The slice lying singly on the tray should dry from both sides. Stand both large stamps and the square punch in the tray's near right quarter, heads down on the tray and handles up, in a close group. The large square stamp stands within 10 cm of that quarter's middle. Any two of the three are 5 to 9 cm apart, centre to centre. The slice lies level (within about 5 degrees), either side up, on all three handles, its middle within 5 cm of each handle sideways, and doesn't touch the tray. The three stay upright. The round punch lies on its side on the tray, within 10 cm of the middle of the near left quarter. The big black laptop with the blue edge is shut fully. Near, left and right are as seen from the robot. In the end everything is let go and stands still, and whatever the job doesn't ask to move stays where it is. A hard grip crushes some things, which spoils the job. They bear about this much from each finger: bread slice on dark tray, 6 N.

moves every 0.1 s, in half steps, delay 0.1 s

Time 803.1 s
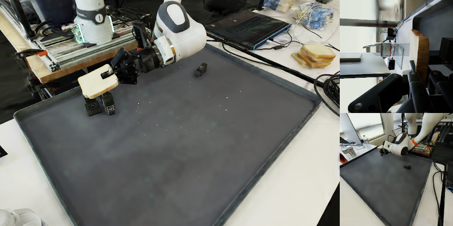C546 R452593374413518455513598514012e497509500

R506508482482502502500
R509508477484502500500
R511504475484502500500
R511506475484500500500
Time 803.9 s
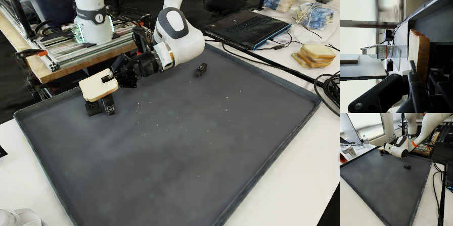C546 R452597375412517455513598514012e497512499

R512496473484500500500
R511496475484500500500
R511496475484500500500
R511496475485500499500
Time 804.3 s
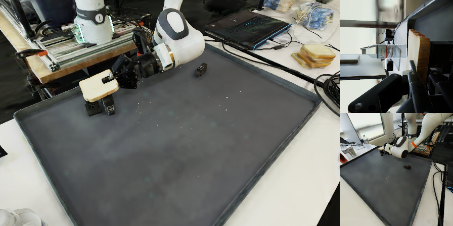C546 R452597375412517455513598512012e498513499

R509494477488500501500
R507494484490500502500
R502494491495500503500
R502494498
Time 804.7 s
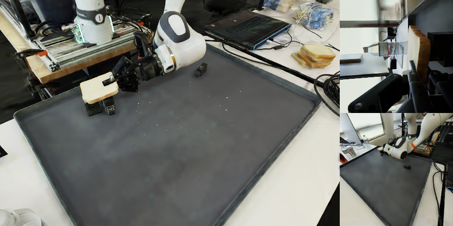C546 R453598372413515454513599507012e498515498

R500494502
R501496504
R501496504
R501496504
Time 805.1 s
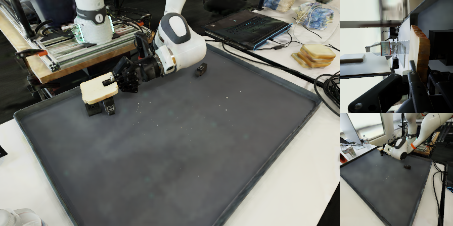C546 R453597371412514454512599506012e498516498

R501496504
R501498504
R501498504
R501498504
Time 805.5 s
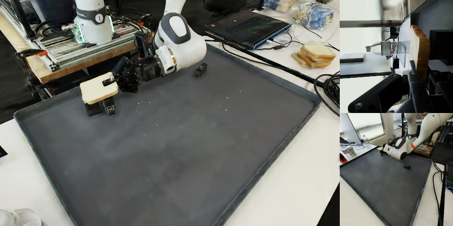C546 R453597371412513454512599507012e498516498

R499498504
R499500504
R499500504
R497500503
R497500503
R497500503
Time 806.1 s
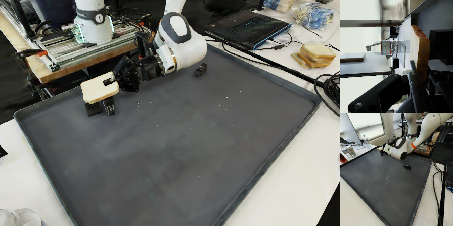C546 R454597372412514454512599507012e498516498

hold
hold
hold
hold
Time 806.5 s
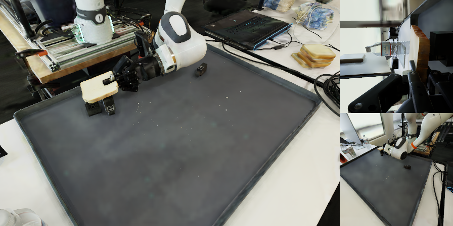C546 R453597372412514454512599507012e498515498

hold
R500504498500500500513
R500508498500500500513
R500512498500500500519
R500516498500500500510
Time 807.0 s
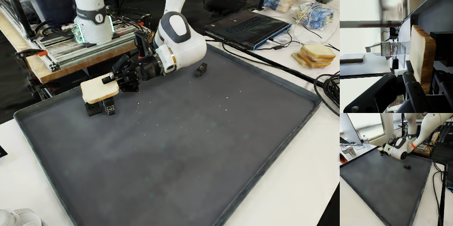C546 R453597372412514454512599507025e498515498

R500518498500500498517
R501520496498500498510
R501516494498500498509
R500514492
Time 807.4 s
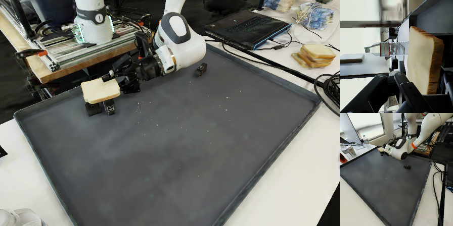C546 R453598373412514454512599507042e498515498

R514512499
R526510504
R540508512
R547504518
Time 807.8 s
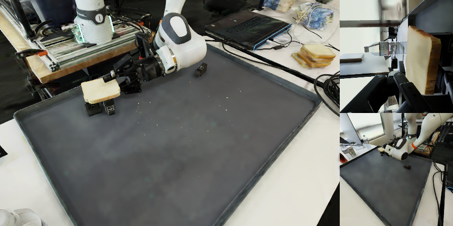C546 R455598373413514453512599507043e498515498

R552502523
R553502525
R551486525503504493505
R547472524507504486505
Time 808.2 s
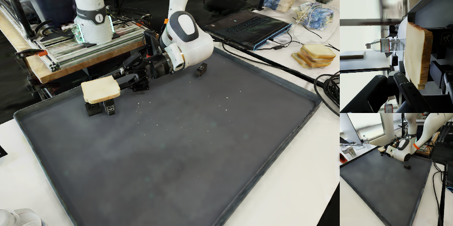C546 R462597377413514453512599507044e497512500

R548442524513504475512
R549416528521504465508
R540416530523504466511
R530428534525504468500
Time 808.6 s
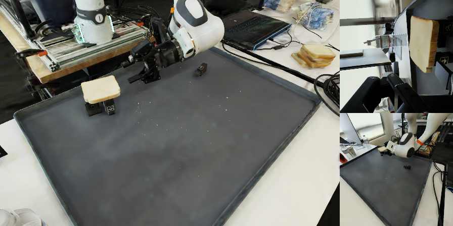C546 R470586378415526453524597510057e493502502

R515462529520502479500
R505486521516500488500
R501500512509500496500
R501502504
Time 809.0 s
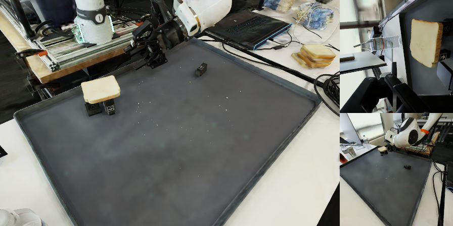C546 R472581382418537457534593516061e488489502

R504500499
R506500499
R508500498
R506500499
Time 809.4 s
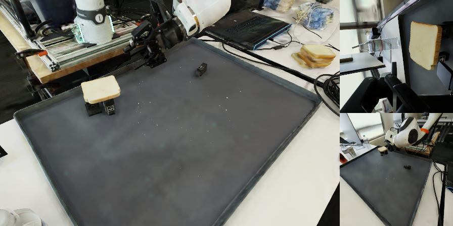C546 R471581382418537458533593517061e487488502

R506500499
R505500497
R503500497
R503500495
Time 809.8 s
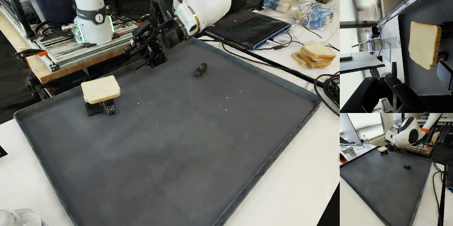C546 R472581382418538457533593518061e487488502

R503500495
R503500495
R501500496
hold
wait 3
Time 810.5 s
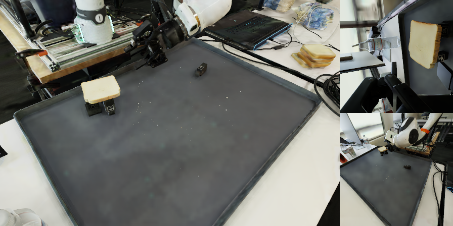C546 R472581382418537457533593517061e488489502

hold
hold
hold
hold
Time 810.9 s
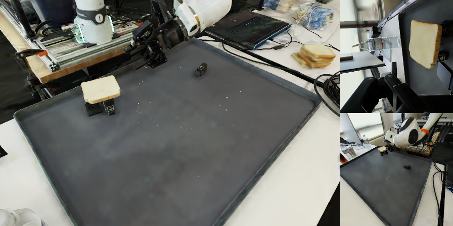C546 R472581382418537457533593517061e488489502

done
